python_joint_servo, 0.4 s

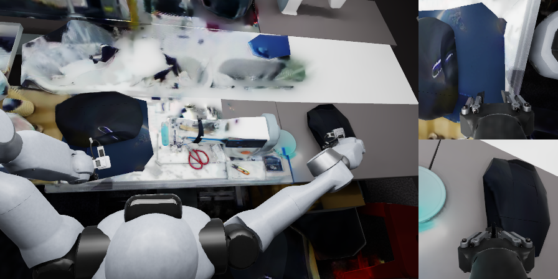R joints -132 -32 14 41 112 -2 -36, 431 -864 67, 38 -31 -87, 14 -91 39, 9. L joints 100 68 -30 -135 -87 17 -13, 333 262 72, 26 6 -96, -94 -21 -27, 42. Camera 0 -11 1137, 40 -19 -90, -8 -98 18
right.servo_j([-2.304, -0.553, 0.240, 0.714, 1.961, -0.037, -0.630])
right.gripper.move(0.009)
left.servo_j([1.754, 1.181, -0.520, -2.350, -1.517, 0.301, -0.235])
left.gripper.move(0.042)

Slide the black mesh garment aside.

right.servo_j([-2.349, -0.559, 0.280, 0.680, 1.982, -0.037, -0.641])
right.gripper.move(0.000)
left.servo_j([1.773, 1.199, -0.556, -2.277, -1.531, 0.308, -0.182])
left.gripper.move(0.043)
